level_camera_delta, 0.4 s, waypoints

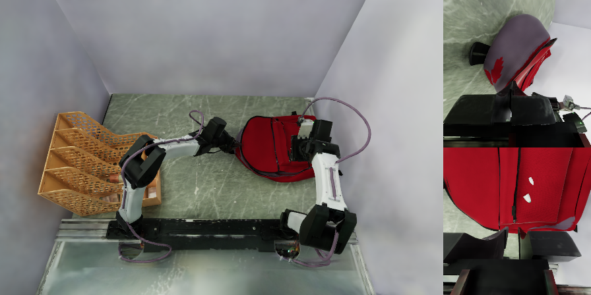R 326 804 455, -7 82 57, 100 3 9, 21. L 103 861 545, 62 60 49, 45 -80 41, 0. Camera 960, 3 85 52, 100 -3 0

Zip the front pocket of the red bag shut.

R495433493503501500502 L455442462507499498500
